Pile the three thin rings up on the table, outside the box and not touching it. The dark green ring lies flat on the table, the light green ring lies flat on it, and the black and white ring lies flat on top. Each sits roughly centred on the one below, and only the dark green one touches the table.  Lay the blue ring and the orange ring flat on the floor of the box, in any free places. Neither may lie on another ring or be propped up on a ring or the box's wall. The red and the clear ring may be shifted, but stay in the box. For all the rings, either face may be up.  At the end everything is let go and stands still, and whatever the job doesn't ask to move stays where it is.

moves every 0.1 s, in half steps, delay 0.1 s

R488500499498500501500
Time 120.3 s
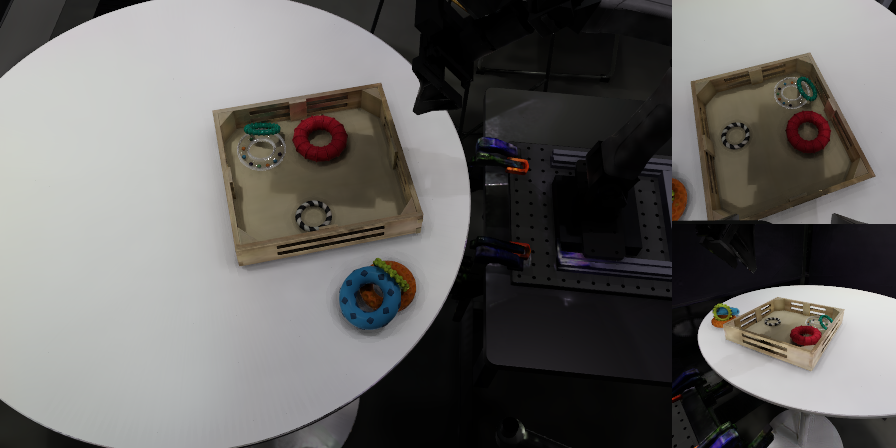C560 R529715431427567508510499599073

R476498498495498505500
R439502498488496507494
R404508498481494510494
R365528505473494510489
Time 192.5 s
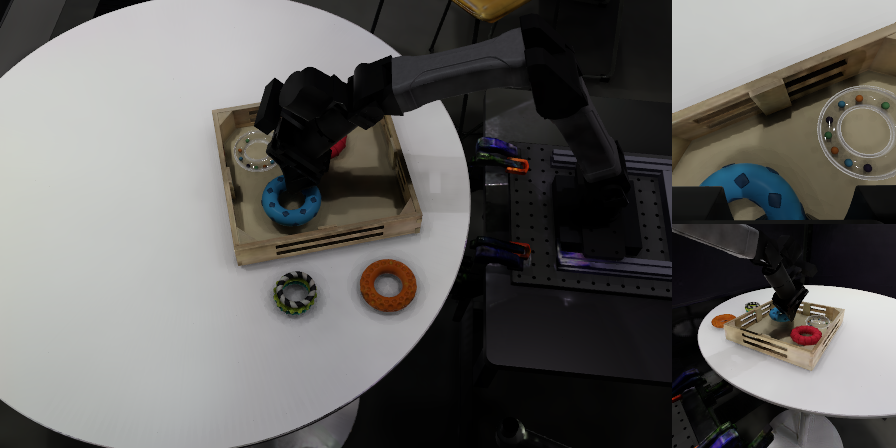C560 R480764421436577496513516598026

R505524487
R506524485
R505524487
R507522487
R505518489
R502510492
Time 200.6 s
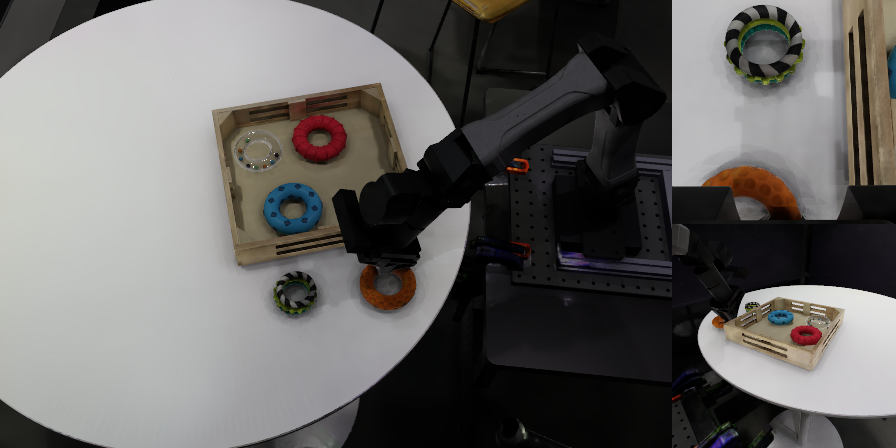C560 R517768385451586489476499597022

R500500500500500500488
R500500500500500500488
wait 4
R500496498
R500492498498500501490
R499482498497500505490
R499472496496500507490
R501452496493498513490
R501432496492496517490
R498398510492494525490
R497372522490492533490
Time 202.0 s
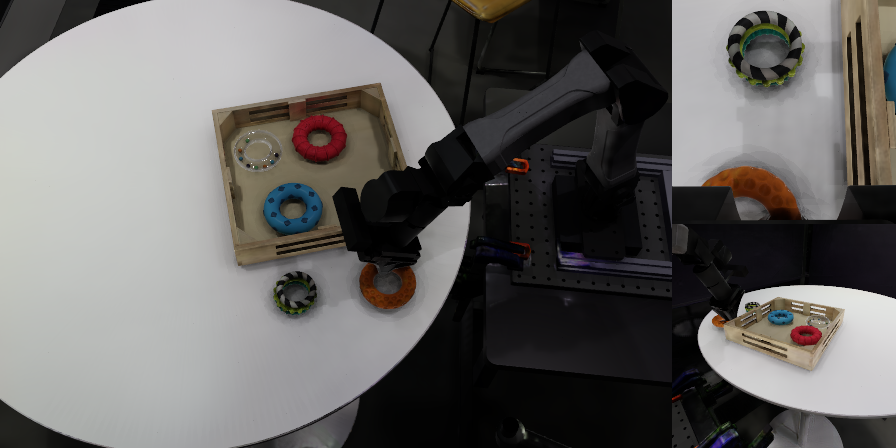C560 R516764385448584487475499597021

R487362565494498535490
R480364604496504534490
R477390640502514527490
R482412656505518522490
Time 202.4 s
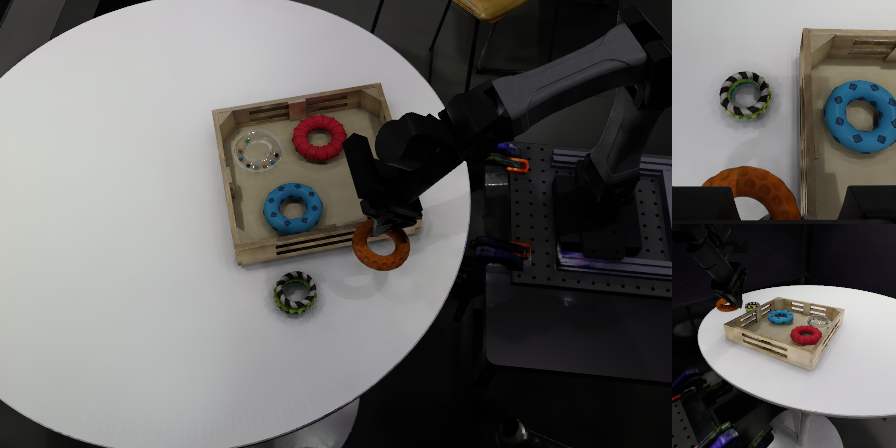C560 R511746400434574488480498598021

R495480643506520501490
R503536626504520484490
R509586574501512471490
R512624536499504461490
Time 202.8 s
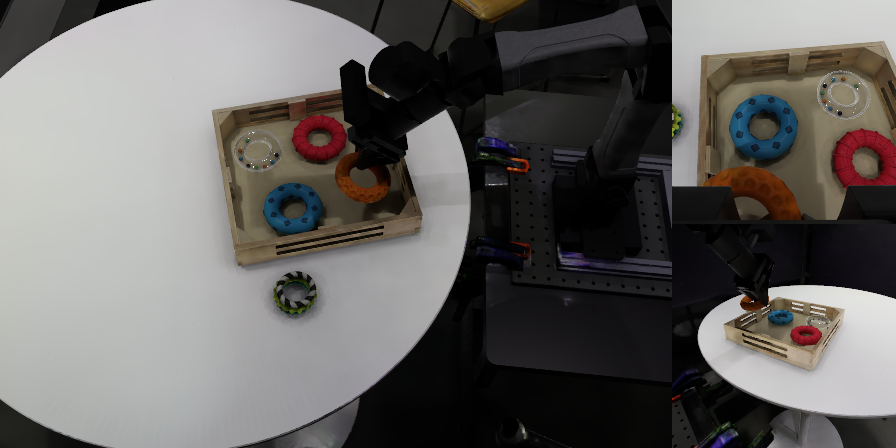C560 R508745421432573500494495600021

R518622504499498461490
R523600491498494467490
R523560489497496477490
R523538491498496483490
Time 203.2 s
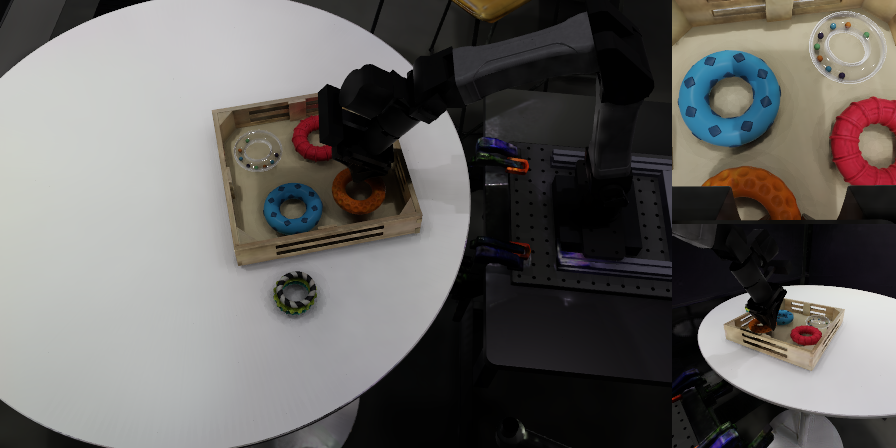C560 R508764425446584502496495600021

R523522491496496489490
R521514491498496491490
R521510491498496491490
R521512491498496491490
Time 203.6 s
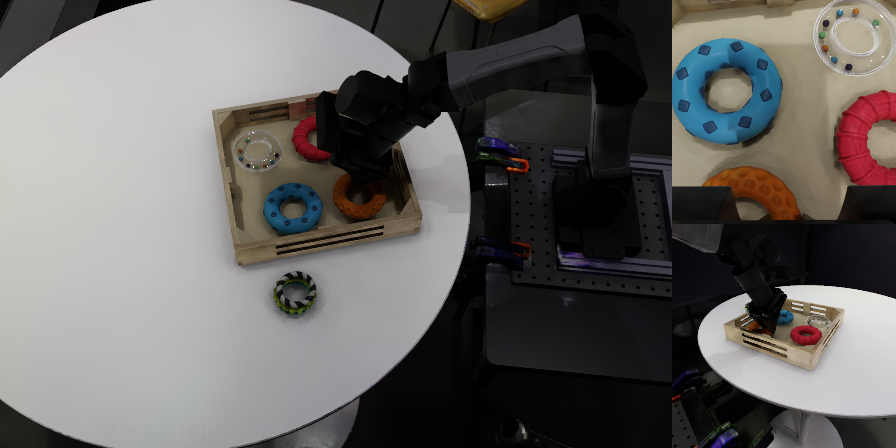C560 R508765425447585501495495600021

R520512492498498491490
R520512492498498491490
R520510492498498491490
R518510494497498493490
R514508495
R509506496
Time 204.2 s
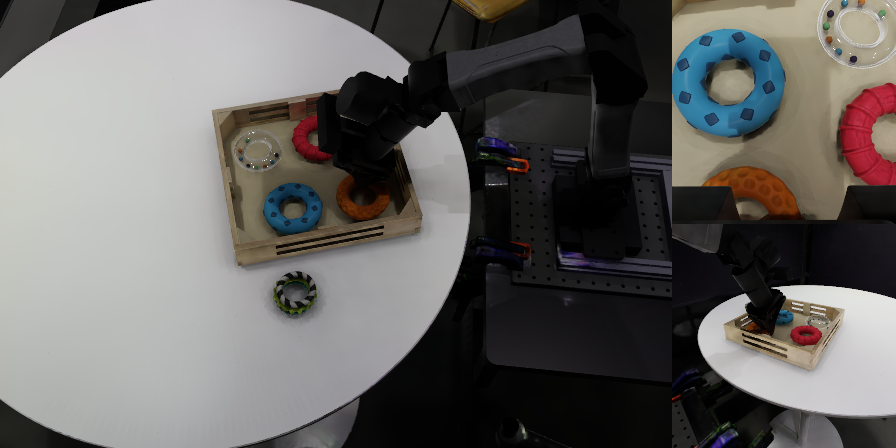C560 R509766425449586500495496600021

R507504497
R504502499
hold
hold
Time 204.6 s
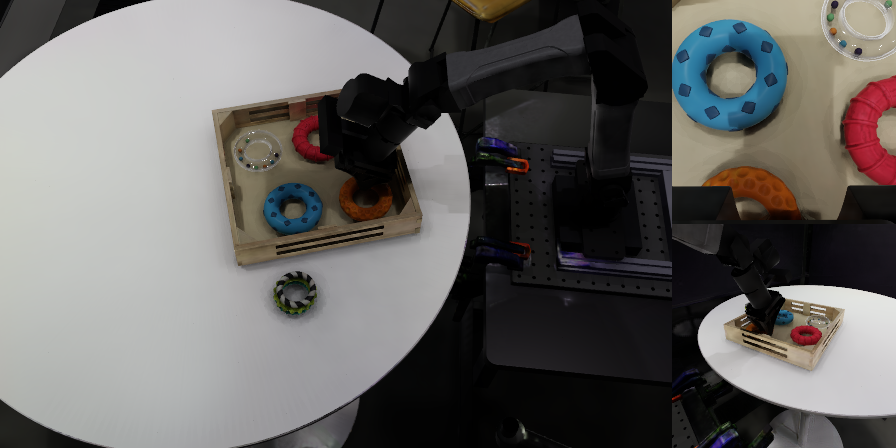C560 R511767424451587500494497600021

hold
R498496500
R498496500
hold
R498496500
R498496500
R498496500
R498496501500500502520
R498496501500500502520
R498496501500500502517
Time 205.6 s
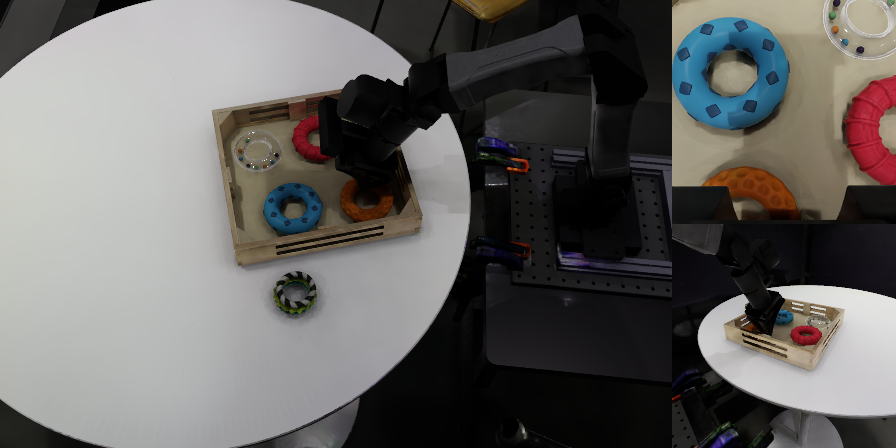C560 R511767424451587500494497600043

hold
R498496501
R498496501
R498484500501500504500
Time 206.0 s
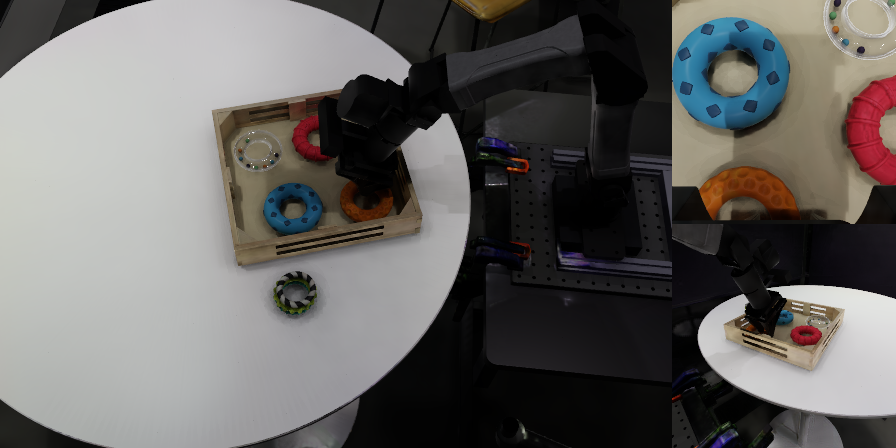C560 R511767424451587499494497600040

R496472499500500508500
R497432497501500521500
R495394497501500531500
R517366496501500539507
R540360495501500541507
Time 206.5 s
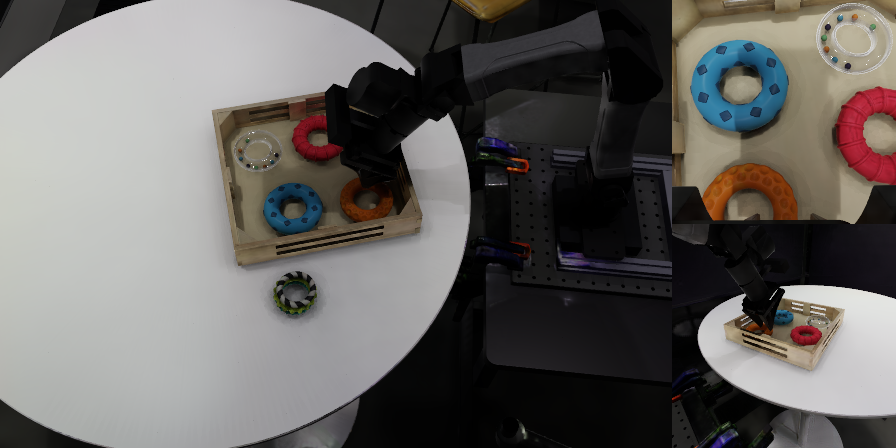C560 R511754424441581500494496600042

R565390495500500533512
R575420495500500527508
R569458496500500516510
R561478496501500513505
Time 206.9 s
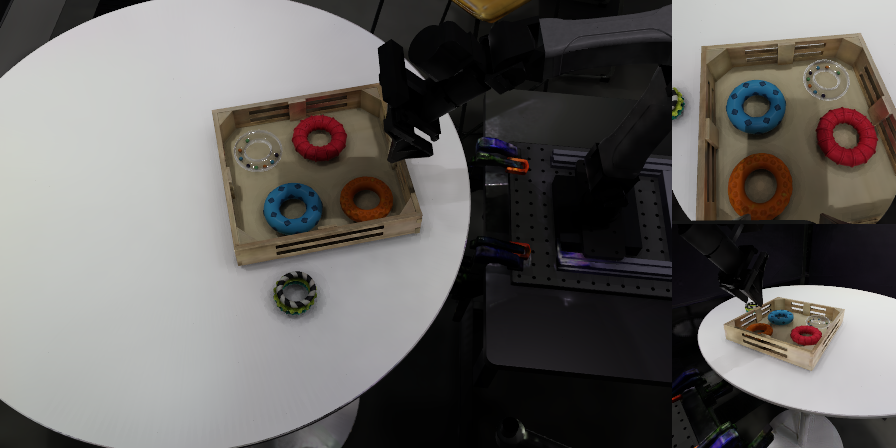C560 R523737423427568499495495600056

R538490497501500506505
R523496497
R508498500
R504504501
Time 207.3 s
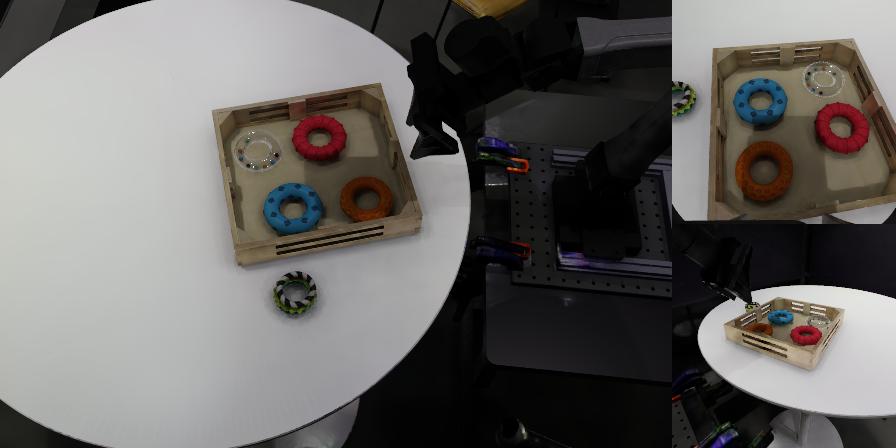C560 R528735423424565499494495600059

R504506501
R504506501
R504506501
R504506501
R502506500
R502506500
R502506500
R502506500
R502504500
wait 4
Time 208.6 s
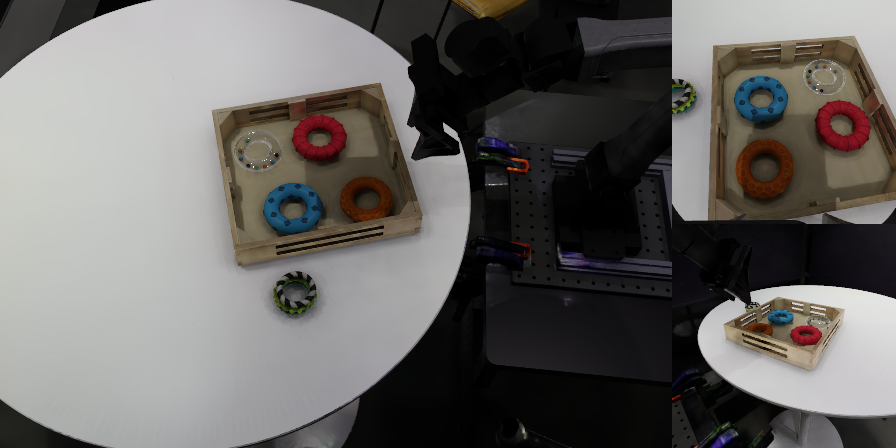C560 R528735423425566499494495600059

hold
hold
hold
hold
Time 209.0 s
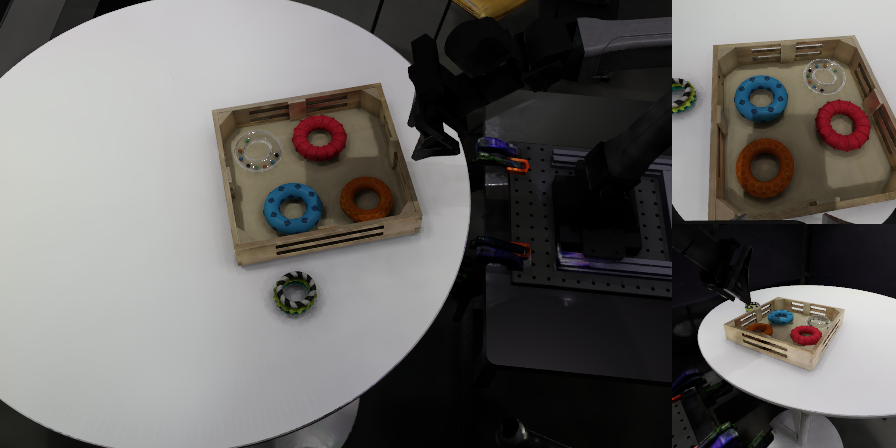C560 R528735423425566499494495600059

hold
hold
hold
hold
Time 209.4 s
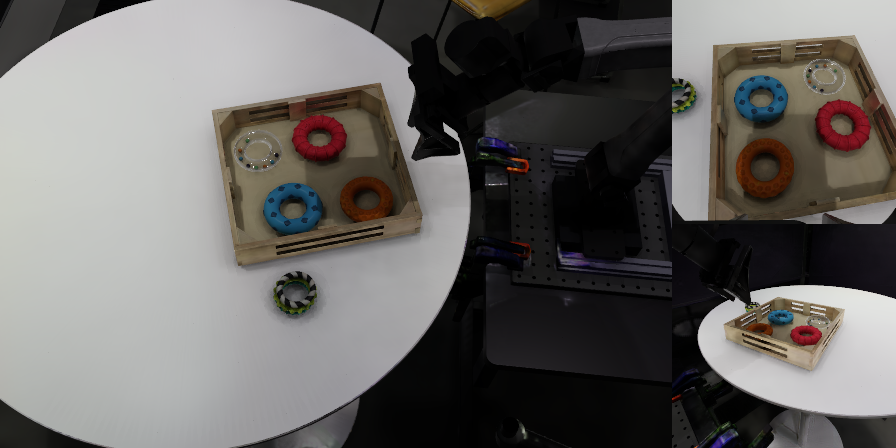C560 R528735423425566499494495600059

hold
hold
hold
hold
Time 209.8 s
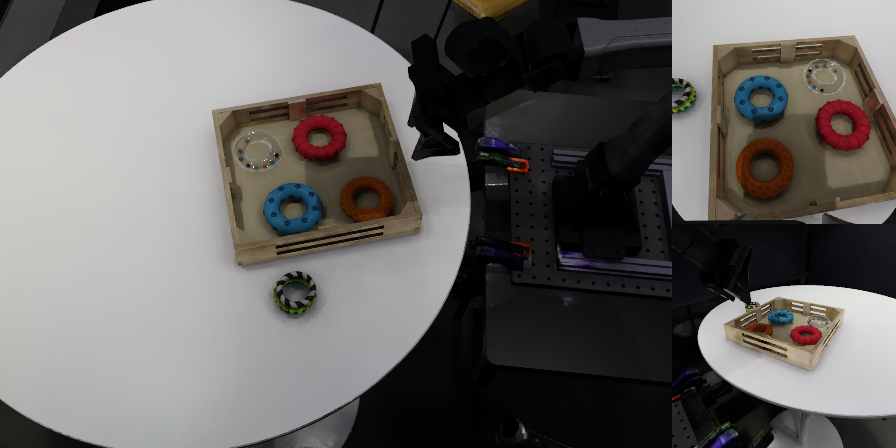C560 R528735423425566499494495600059

done
